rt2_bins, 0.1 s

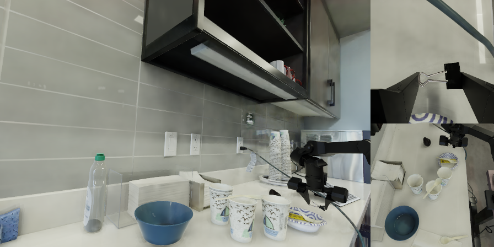R 345 -335 59, 3 -41 -91, -100 1 -4, 51. Camera 151 564 295, 75 -66 8, -66 -75 6

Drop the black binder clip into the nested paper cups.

0 129 131 132 128 125 131 119
